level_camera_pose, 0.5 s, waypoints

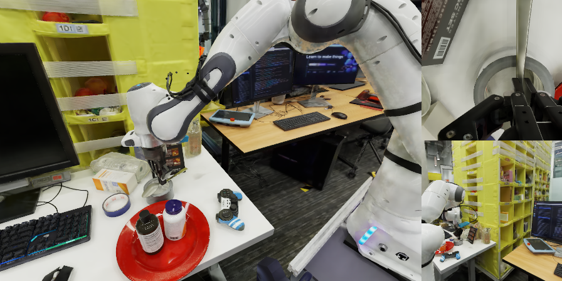R -174 468 540, 6 100 2, 71 -2 -70, 8. Camera 533, 0 49 87, 100 0 0
R456617385506600502571498430008

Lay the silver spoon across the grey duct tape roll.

R455618385504600502571499429000
